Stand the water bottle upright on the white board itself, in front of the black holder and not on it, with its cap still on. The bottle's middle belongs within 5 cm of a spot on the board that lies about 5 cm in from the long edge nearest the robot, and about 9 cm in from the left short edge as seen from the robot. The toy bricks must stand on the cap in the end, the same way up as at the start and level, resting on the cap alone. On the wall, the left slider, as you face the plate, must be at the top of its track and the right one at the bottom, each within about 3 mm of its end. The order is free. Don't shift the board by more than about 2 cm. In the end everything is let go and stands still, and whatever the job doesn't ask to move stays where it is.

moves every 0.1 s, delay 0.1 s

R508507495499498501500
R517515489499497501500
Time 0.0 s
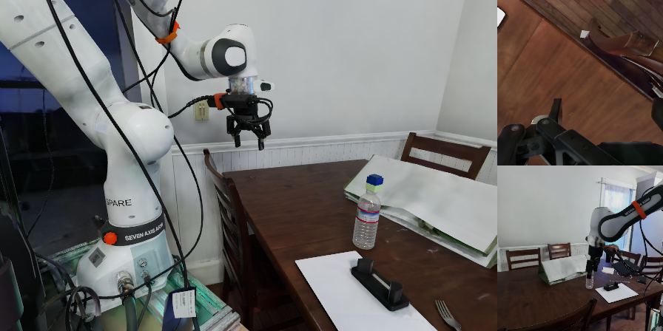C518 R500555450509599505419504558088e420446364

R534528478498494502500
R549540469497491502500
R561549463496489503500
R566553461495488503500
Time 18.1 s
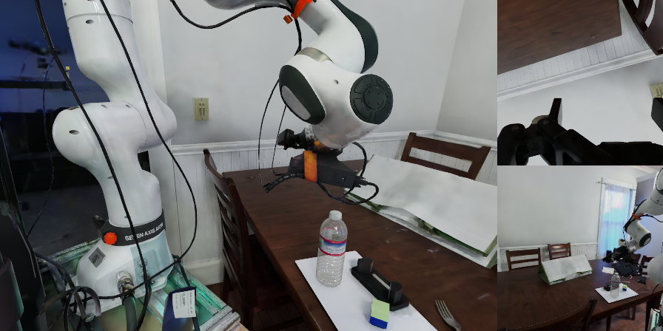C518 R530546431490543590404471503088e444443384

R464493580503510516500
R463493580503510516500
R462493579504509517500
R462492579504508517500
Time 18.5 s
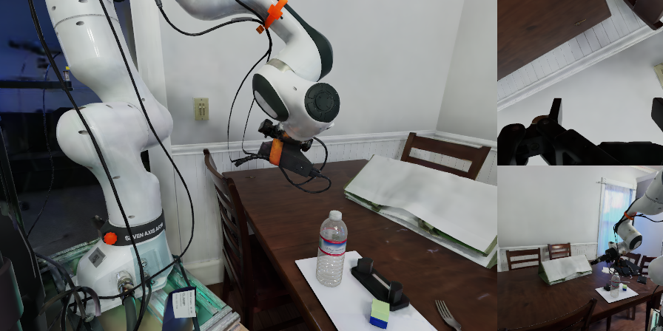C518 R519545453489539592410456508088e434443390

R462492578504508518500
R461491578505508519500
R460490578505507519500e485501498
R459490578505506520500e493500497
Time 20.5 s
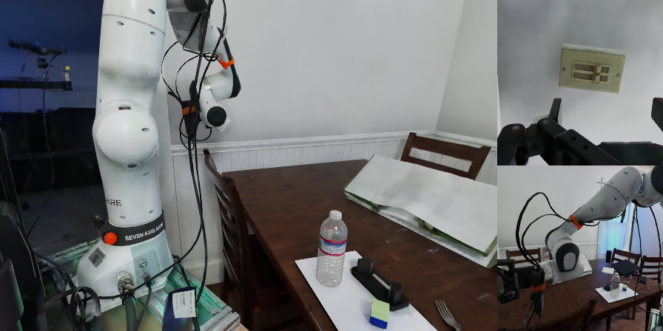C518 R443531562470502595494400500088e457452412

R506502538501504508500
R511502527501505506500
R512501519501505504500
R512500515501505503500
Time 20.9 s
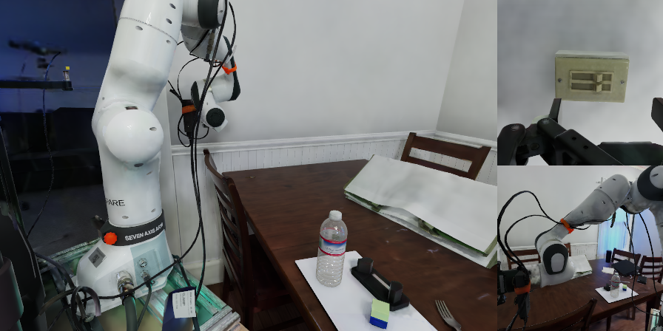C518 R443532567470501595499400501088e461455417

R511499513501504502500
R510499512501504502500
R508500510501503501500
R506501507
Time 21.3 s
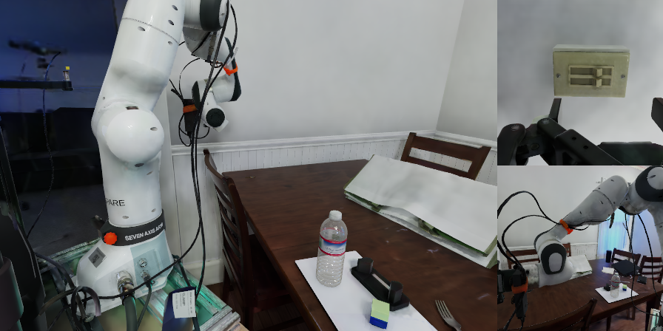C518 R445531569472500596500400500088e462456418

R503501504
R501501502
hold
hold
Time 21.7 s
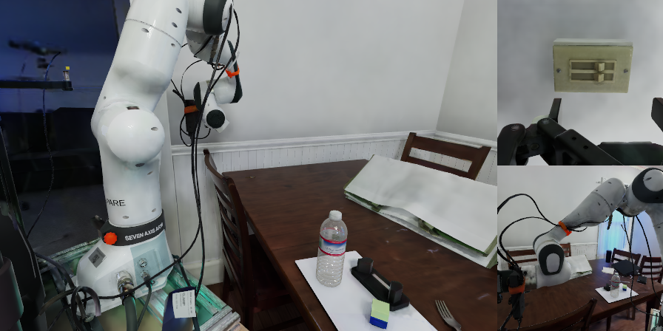C518 R445532571473500596501400500088e463457419

R499498499
R500498498
R500499498
R500499498
R500499498
R500499498
R500499498
R500499498
R500499498
R500499498
R500499498
R500499498
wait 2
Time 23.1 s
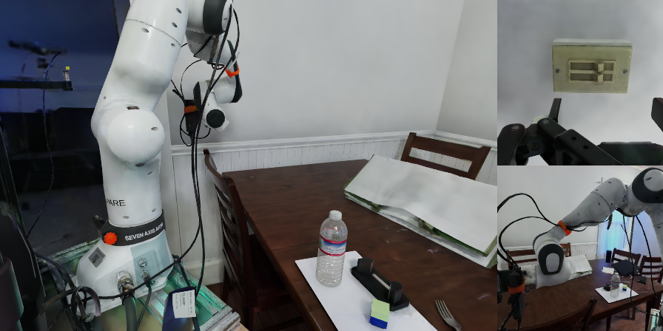C518 R445532571473500596500400500088e463457419

hold
hold
hold
hold
hold
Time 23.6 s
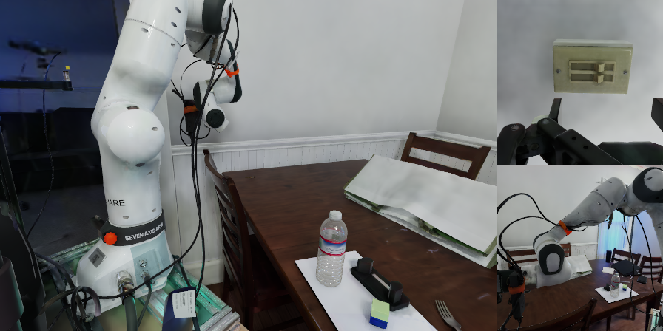C518 R445532570473500596500400500088e463457419

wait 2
R499499507500500501460
R497499515500500501460
R495498527500500501460
R492498538500500501460
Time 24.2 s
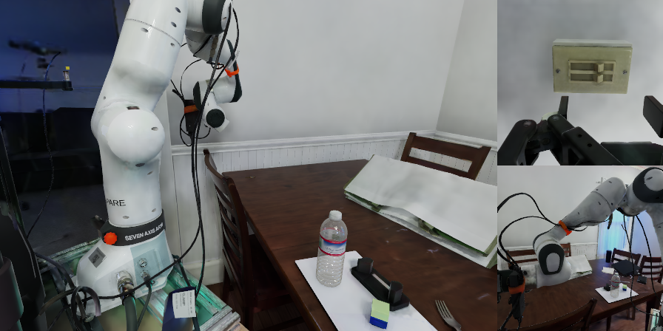C518 R445531571473500596499400500065e463458420

R492501545500500501466
R493505546500500501476
R496509542500501501486
R498511537
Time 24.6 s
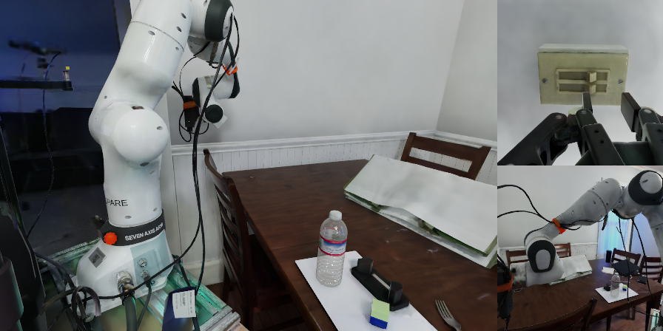C518 R442528580472500596501400500031e464461424

R499513530
R500512525
R501512520
R501511516
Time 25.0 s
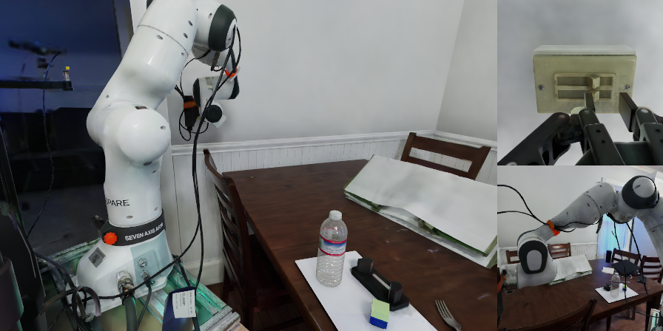C518 R441529585473499596502400500031e465464428

R501510514
R501510512
R502510511
R502510511
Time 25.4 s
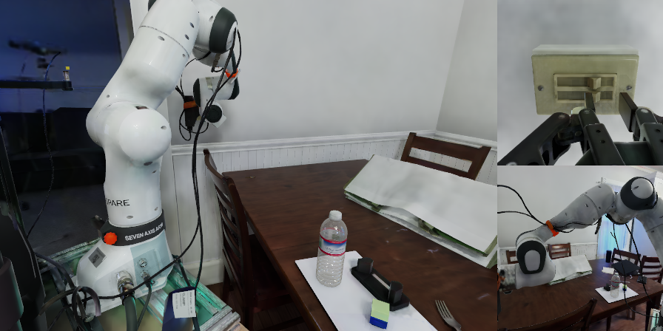C518 R441529586473500596501400500031e466466430

R501510510
R501507508
R501504505
R501501502
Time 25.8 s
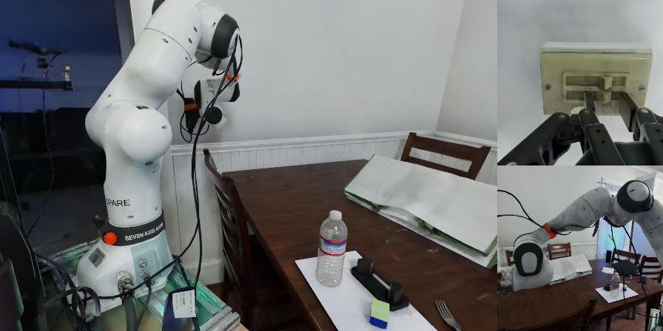C518 R441532588473500596500400500031e467468431

hold
R499497498
R499497497
R499498497
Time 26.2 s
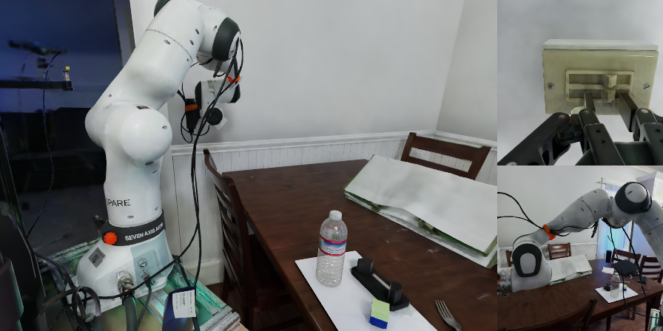C518 R442532589474499596500400500031e467468432

R499498497
R499498497
R499498497
R499498497
R499498497
R499499497
R499500497
R499501497
R499501498
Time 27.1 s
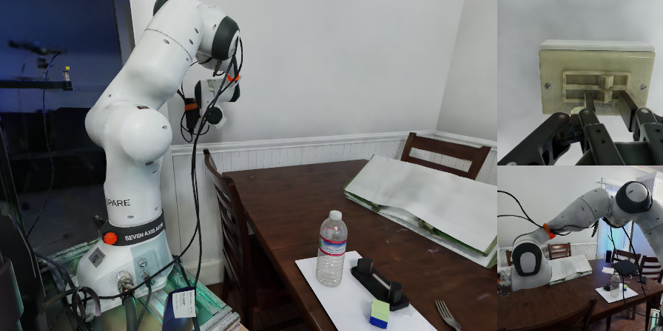C518 R441531589473500596500400500031e467468432

hold
hold
hold
hold
R501499500500500501469
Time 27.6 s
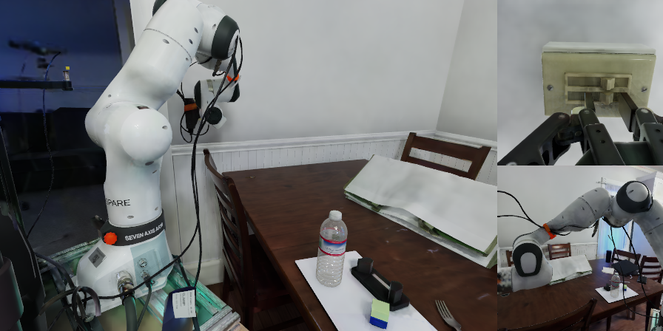C518 R441532588473500596500400500031e467468431

R501499500500500501469
R501500500500500501471
R501500500500500500481
R501507500500500500491
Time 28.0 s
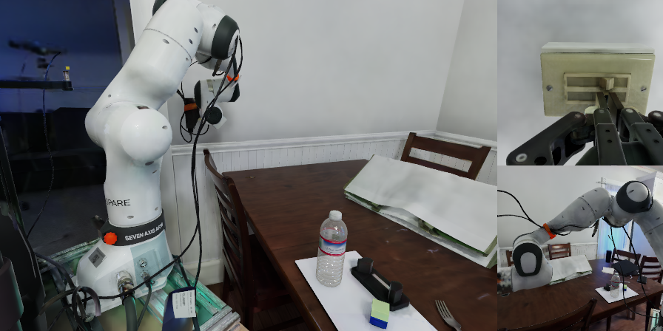C518 R441531588473500596501400500005e467468432

R501514500500500500495
R501520500500500500495
R501527500500500500495
R501533500
R501537500
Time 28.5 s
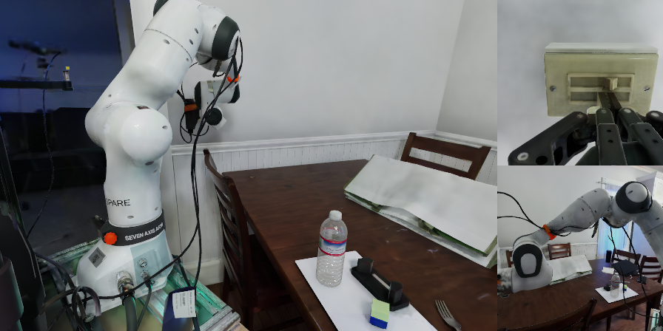C518 R441534588473500596501400500005e467469432

R501538500
R501538500
R501532500
R501525500
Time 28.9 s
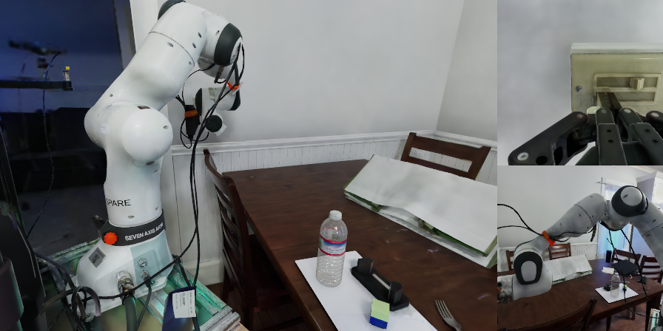C518 R441539588473499596502400499005e468471434

R501521500499500498526
R502519499499500498526
R503516494499500498525
R504510490500500498515
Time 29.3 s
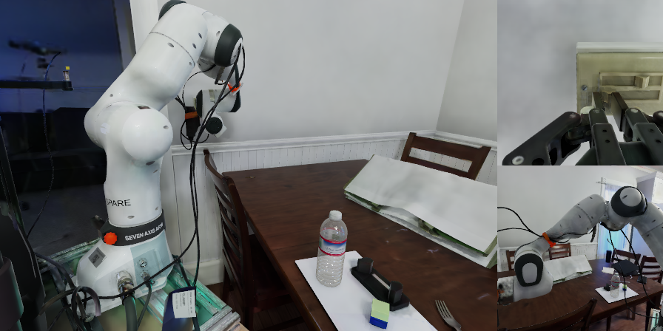C518 R441541588473500596502400500025e469471434

R504505488500500498506
R504501485
R499491485
R493483484
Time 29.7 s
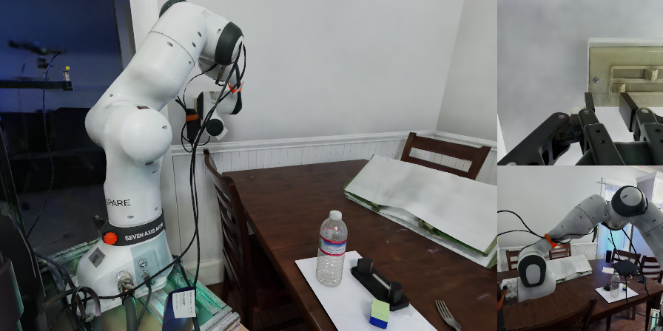C518 R443543584474502597501400502031e468469432

R485473488
R480467490
R479468496
R481473501
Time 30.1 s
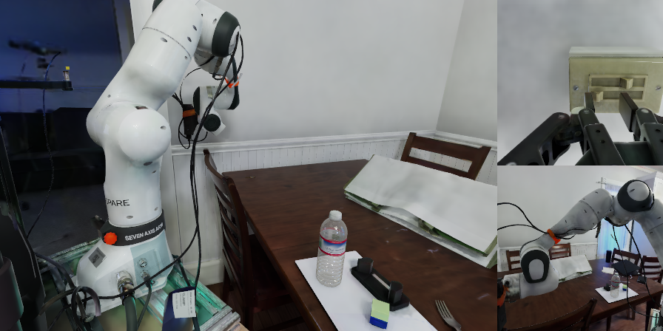C518 R439535582474500596501400500031e466466429

R487484507
R491493512
R494499514
R495501515
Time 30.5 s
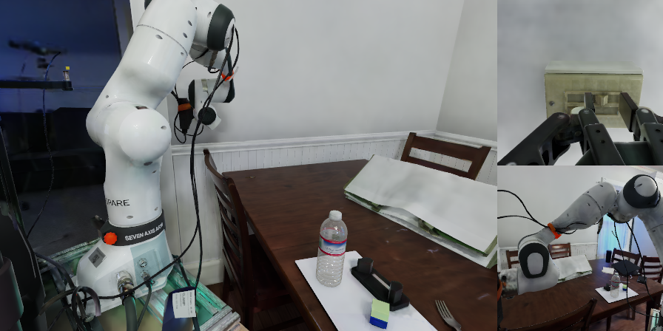C518 R435531583473500596500400500031e464463428

R497502515
R498503514
R499504514
R500505513
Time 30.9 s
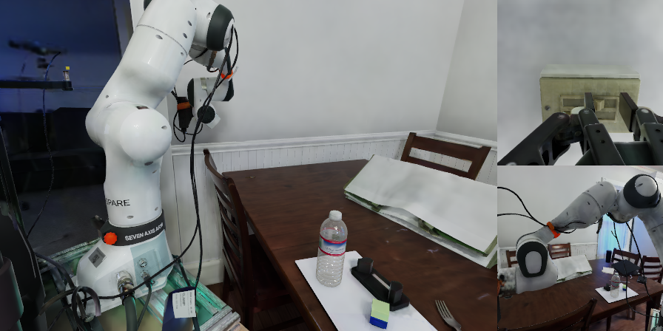C518 R435530583473500596500400500031e463464428

R500506512
R500506512
R499506512
R499505511
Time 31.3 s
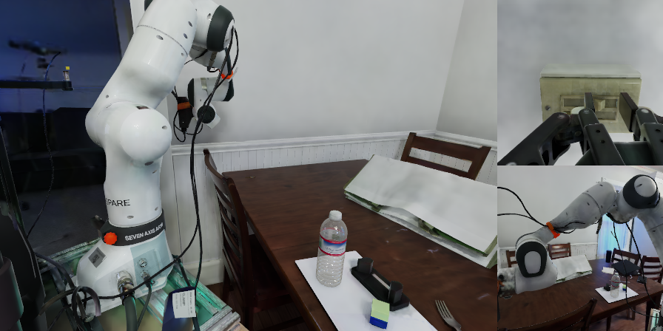C518 R435530584473500596501400501031e464464429

R500504508
R500502505
R501500502
hold
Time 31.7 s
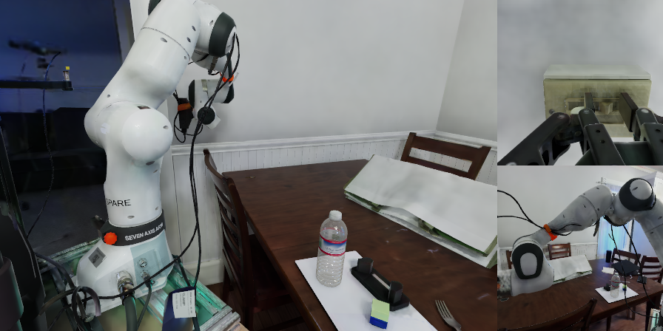C518 R435532587474500596501400500031e465466431

R500498498
R499498498
R499499497
R499499497
R499499497
R499499497
R499499497
R499499497
R499499497
R499499497
R499499497
R499499498
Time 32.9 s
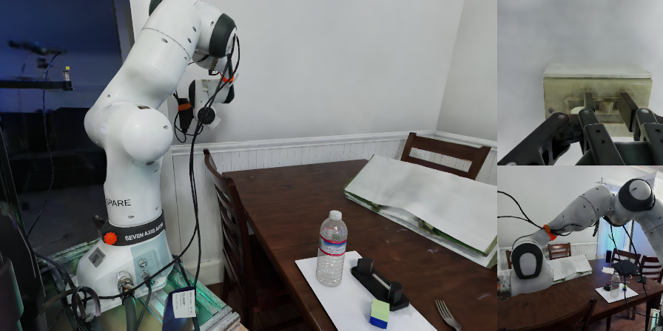C518 R435531587474500596500400500031e465467431

R500499498
hold
hold
hold
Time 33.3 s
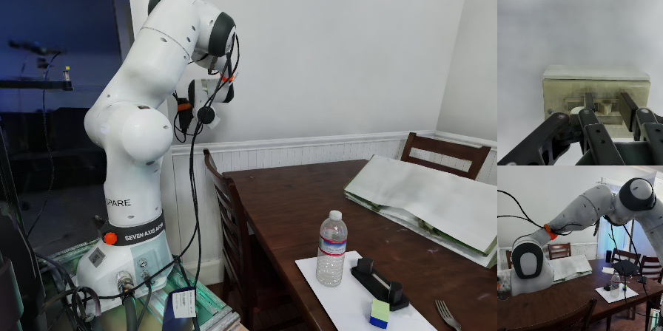C518 R434531586473501596500400500031e464466431

R502500500500500501468
R502500500500500501469
R502499500500500501471
R501499500500500501481
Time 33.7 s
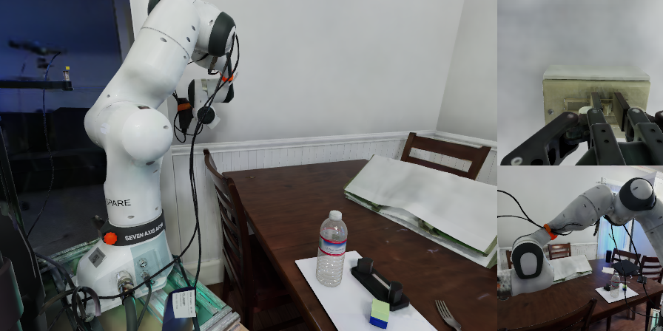C518 R434531586473501596500400500009e464466431

R501493500500500501491
R501488500500500501495
R501482500500500501495
R501478500500500501495
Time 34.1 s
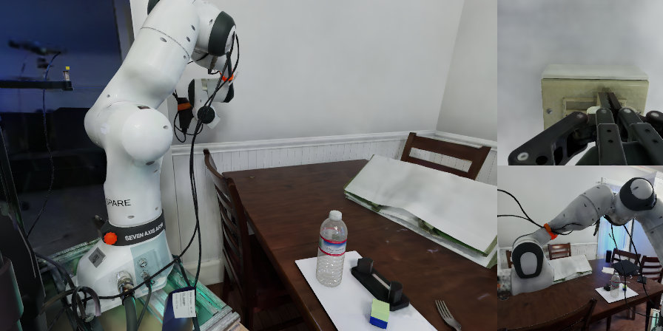C518 R435530586473500596500400500005e464466430

R501476500
R501475500
R501480500
R501479500
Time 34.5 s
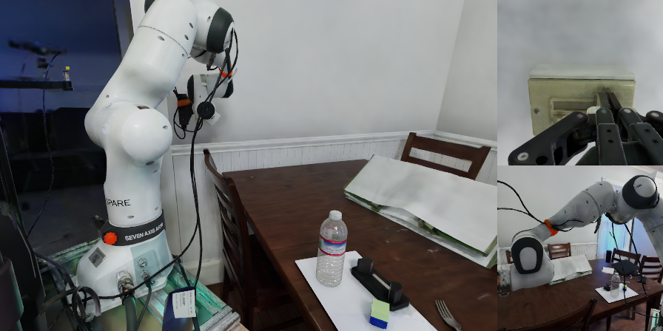C518 R435527586473502596500400502005e463464429

R501482499502500500526
R501484499502500500526
R502487494502500500525
R504493488502500501515
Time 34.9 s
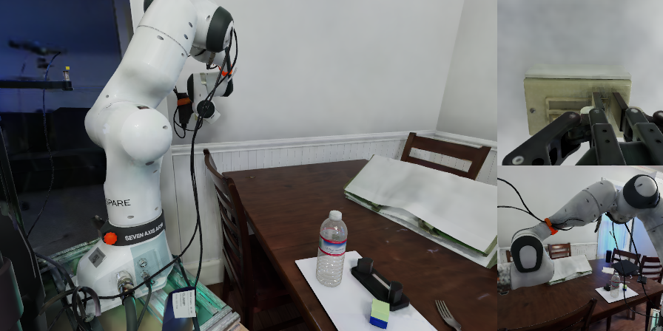C518 R435525586474501596499400501025e463463428

R505497484501500501506
R504498483
R511505482501499501521
R517511480502499501521
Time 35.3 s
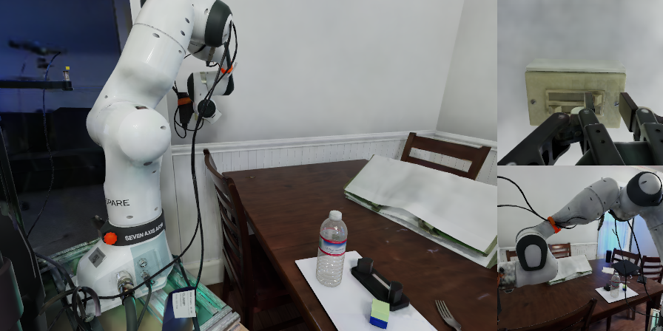C518 R437526582474502597499400502033e463461426

R521516480502499501540
R521518481502498501531
R514513486502498501535
R507507491502497501526
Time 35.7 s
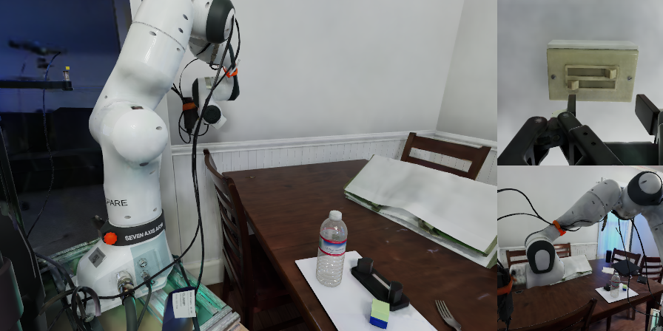C518 R445532576476502597500400502071e464460423

R500501496502497501516
R496497499502497501507
R495495500502497500500
R495495500502497500500
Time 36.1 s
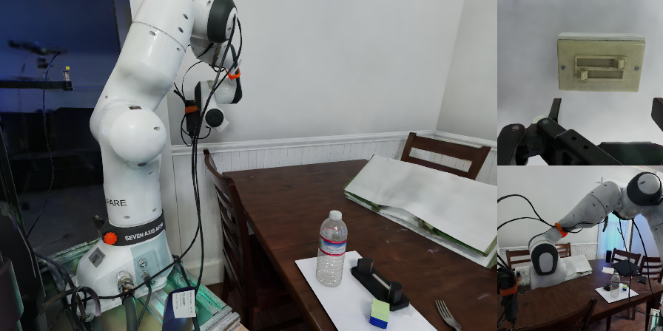C518 R446534575476502597500400502088e465460423

R495495500502497500500
R496495500502497500500
R497496500502498500500
R498497500
hold
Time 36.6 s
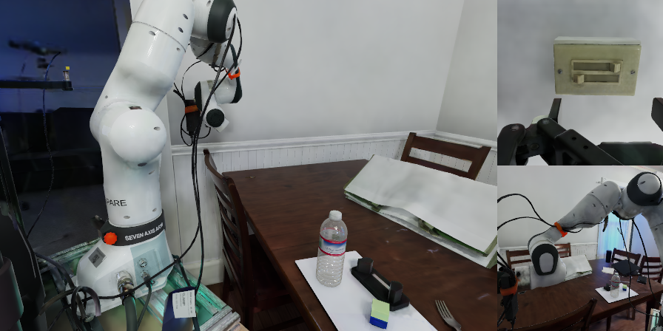C518 R445532575474500596500400500088e465460422

hold
hold
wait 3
R503500492499500501500
R507500483497501503500
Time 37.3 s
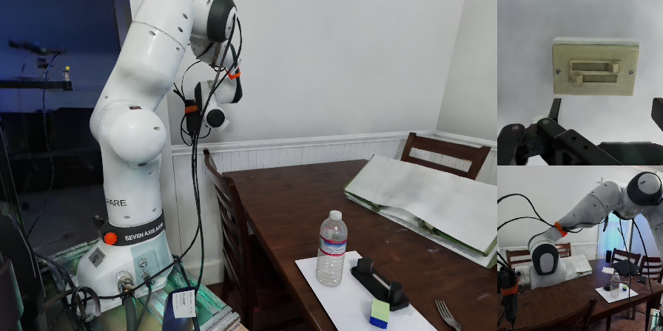C518 R445532575473500596500400500088e465459421

R519499464494502505500
R531497448491503506500
R543495432489505507500
R550494423487505508500
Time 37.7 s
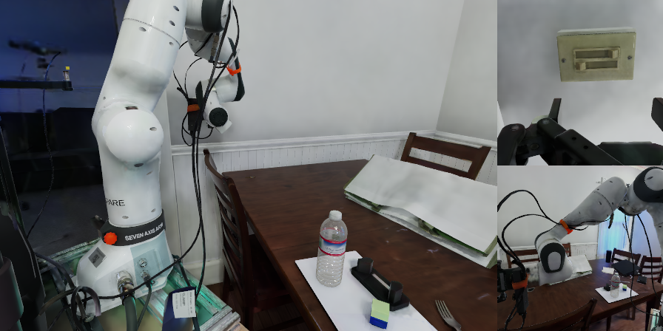C518 R456533562476506597509401509088e458453412

R552495417486506508500
R551497415485506508500
R549499414485507509500
R548500415485508509500
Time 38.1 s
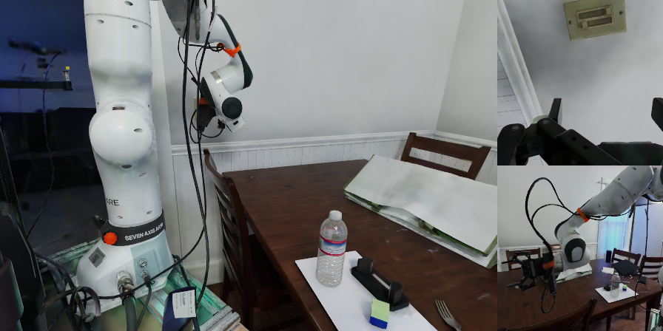C518 R472533542480517597519404521088e444446401

R547501416486508510500
R546502417487509510500e445498469
R545505418487509511500
R543507420488510511500
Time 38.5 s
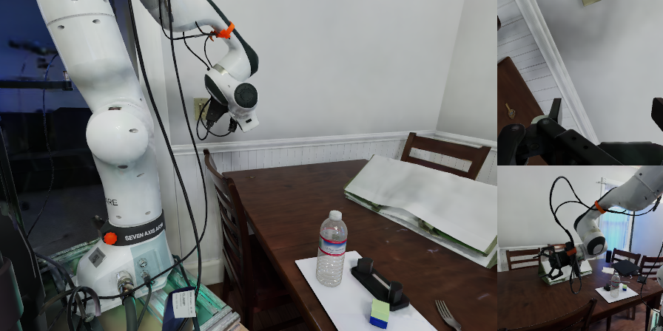C518 R490534512488531594534412534088e426444391

R540509421488510511500
R540511422489510511500
R540512421489511512500
R541513421489512512500
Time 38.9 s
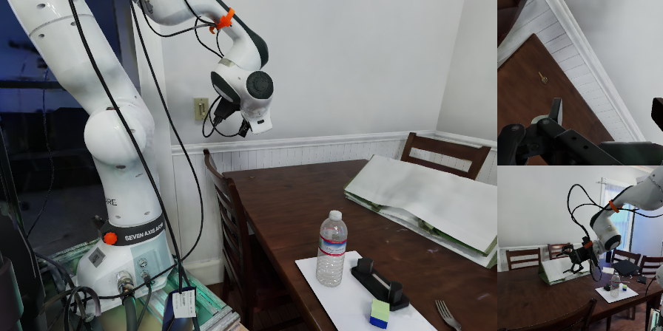C518 R504538487494542591549422539088e419445386

R540515421489512512500
R540515422490513511500
R540516422490513511500e505499498
R540517422491514512500e512497499
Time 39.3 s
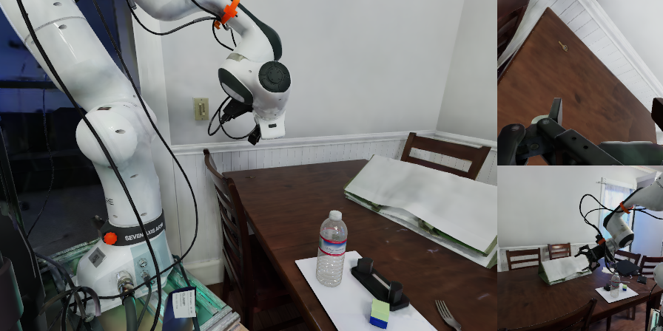C518 R514542464500550587563433539088e417445384

R540518421491514512500
R541519421491515512500
R541521420491515512500
R542523420491515513500
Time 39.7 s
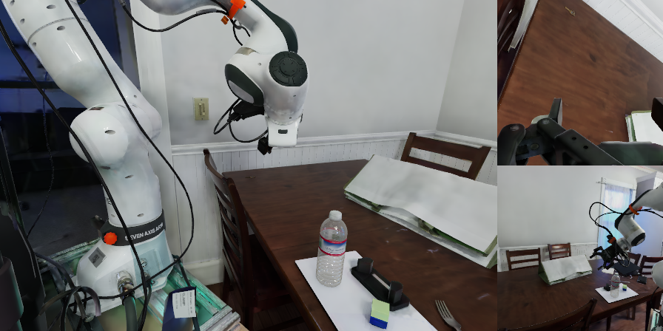C518 R524547439507558581577445533088e419445384

R544524419492515513500
R547525418492516513500
R547527417493516513500
R547529416493517514500
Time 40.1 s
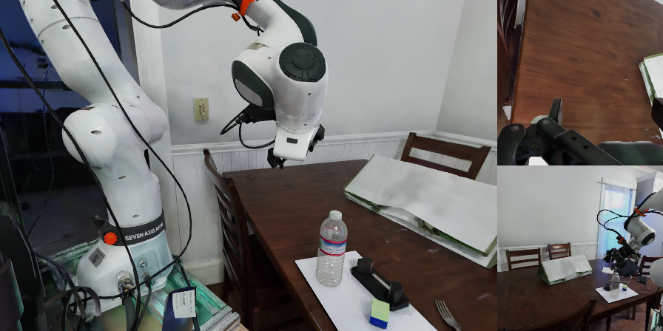C518 R533553413513566574589459520088e426443383

R547531414493517514500
R548533413492518514500
R548535411492518513500
R547537411492519513500
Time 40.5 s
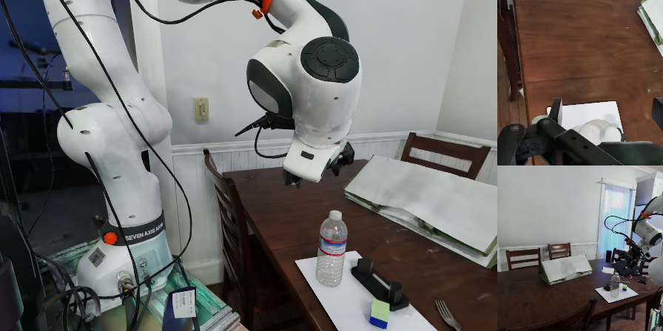C518 R541559388518573566596474503088e438443380

R546540410493520513500
R545542409493520514500
R543543411493521514500
R542545413493521514500
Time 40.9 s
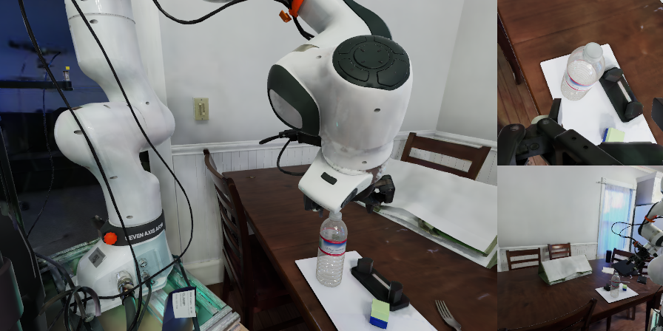C518 R550568359522580556597489477088e453445373

R538543425493519513500
R535542436494518512500
R530537455494514509500
R526533470495511507500
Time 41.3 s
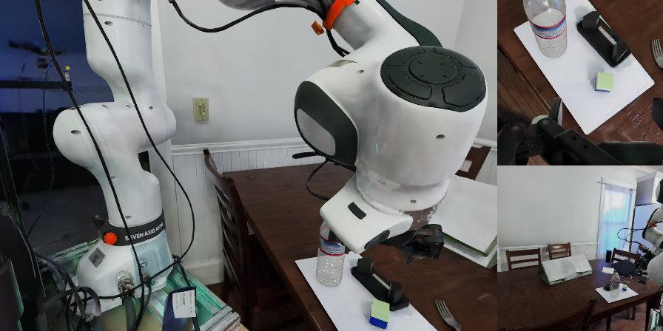C518 R556576342523584549592498460088e463448368

R520525482496506504500
R517518489497502502500
R515513493497499501500
R514511494497498500500
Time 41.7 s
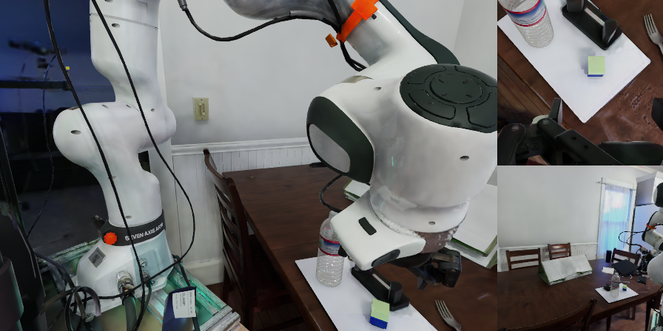C518 R557579339523586547589502454088e467450366

R514511495497498500500
R513512495497498499500
R512512497497498500500
R508510498
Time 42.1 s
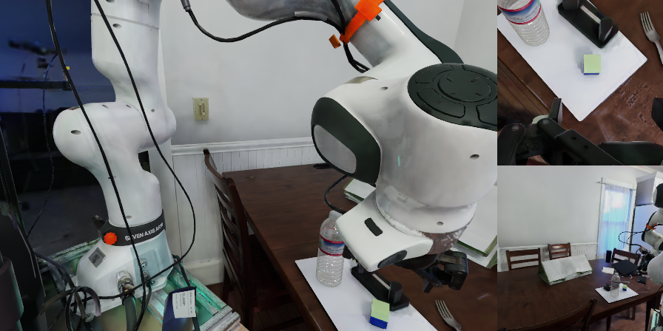C518 R559581338523586545589501454088e469451366

R505506499
R502502499
hold
R498497500
